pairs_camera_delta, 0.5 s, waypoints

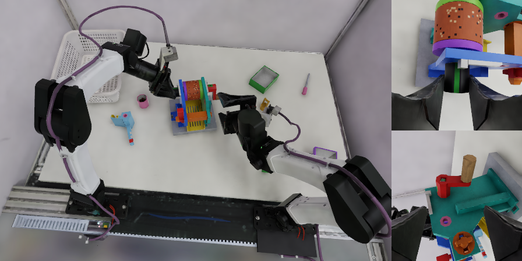R 91 -85 810, -18 -68 71, 8 71 70, 82. L -78 -134 831, 84 26 48, 18 70 -69, 32. Camera 829, 1 -46 -89

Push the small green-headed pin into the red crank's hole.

R: position x=+20 y=+32 z=+6 rotation rx=-1.2 ry=+5.8 rz=-28.1 grip=-10 | L: position x=+3 y=+0 z=-3 rotation rx=+0.7 ry=+1.4 rz=-0.3 grip=-32
